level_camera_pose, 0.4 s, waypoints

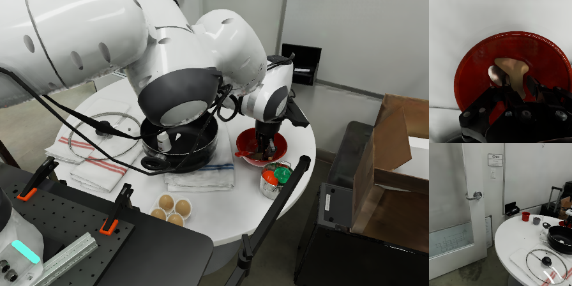R 160 734 738, 0 100 0, 23 0 -97, 33. Camera 753, 1 68 73, 100 -1 0
R540684435500600500523500403033

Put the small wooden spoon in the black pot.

R541673433500600500523500403000
